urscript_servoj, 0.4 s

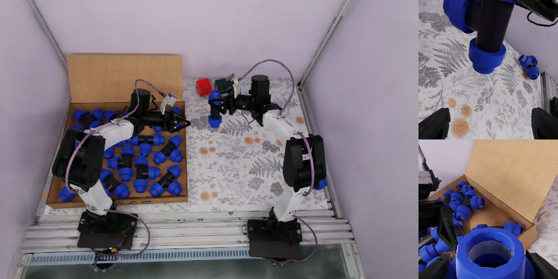R joints 15 104 75 0 -53 -2, 432 -52 233, 31 90 -30, 85 -40 -35, 56. L joints -16 97 55 8 57 -10, 357 57 182, 20 -93 -30, -72 -35 60, 63. Camera -182 3 989, 50 -5 -87, 3 -100 7
servoj([0.2654, 1.8150, 1.3132, -0.0041, -0.9216, -0.0392]) # right
rq_move(102) # right
servoj([-0.2804, 1.6877, 0.9586, 0.1481, 1.0025, -0.1695]) # left
rq_move(82) # left

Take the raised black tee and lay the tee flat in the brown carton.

servoj([0.3062, 1.7143, 1.1906, 0.2376, -1.0899, 0.2122]) # right
rq_move(145) # right
servoj([-0.2792, 1.6172, 0.7990, 0.4718, 1.1515, -0.2485]) # left
rq_move(84) # left
